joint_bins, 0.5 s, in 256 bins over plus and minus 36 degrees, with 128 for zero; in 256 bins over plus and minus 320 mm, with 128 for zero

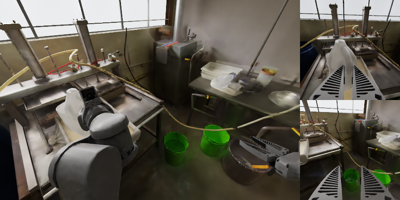R joints -105 -6 55 -145 28 -32 45, 360 -396 268, 87 23 -43, 26 -97 0, 59. L joints 66 -20 37 -163 15 78 58, 444 277 388, 74 55 -39, 60 -80 0, 23. Base. Camera 53 25 712, 81 0 -59, 0 -100 0

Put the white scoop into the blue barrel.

128 128 128 128 128 128 128 128 140 126 133 115 138 130 128 0 128 128 128
